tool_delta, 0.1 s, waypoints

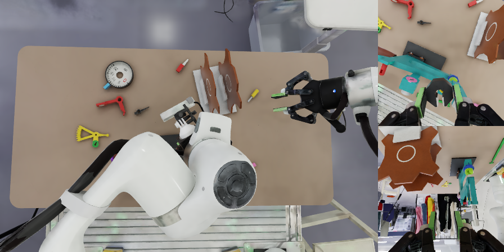R 287 713 123, -75 66 -6, 9 0 -100, 27. L 42 711 20, -14 97 21, 82 -1 57, 41. Camera 1020, 6 99 8, 100 -6 0

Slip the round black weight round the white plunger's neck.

R501499500500500500501 L500512503499501499460
